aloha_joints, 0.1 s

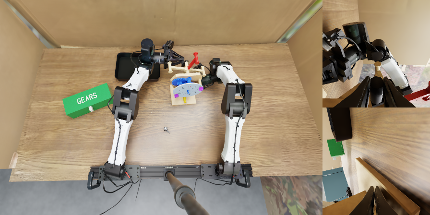R joints -1 148 115 -64 -60 -8, 469 -114 24, -4 86 -50, 3 -50 -86, 0. L joints -15 153 124 25 80 -87, 536 -68 179, -10 -99 0, 1 -1 100, 17. Camera 33 34 893, 33 1 -94, -1 -100 -1
[-0.270, 2.668, 2.158, 0.431, 1.396, -1.526, 0.19, -0.023, 2.590, 2.005, -1.109, -1.045, -0.132, 0.00]

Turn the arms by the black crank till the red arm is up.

[-0.315, 2.713, 2.268, 0.405, 1.349, -1.565, 0.14, -0.011, 2.623, 1.986, -1.112, -0.969, -0.138, 0.00]
